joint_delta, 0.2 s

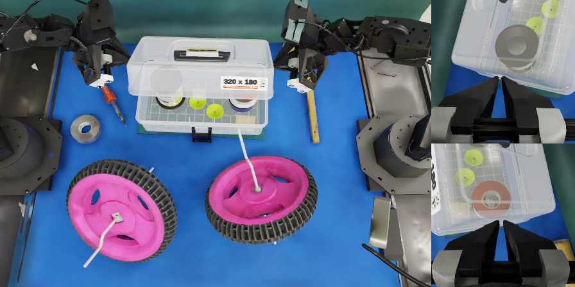R joints -29 -22 44 10 28 -25, 157 -154 184, 24 60 -76, 97 -21 13, 4. L joints 35 -26 46 -13 30 37, 171 179 186, 26 -59 -76, -97 -18 -18, 2. Camera -266 -23 805, 35 1 -93, 0 -100 -1

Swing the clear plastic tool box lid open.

R404519457643512293501 L597542441350525710501
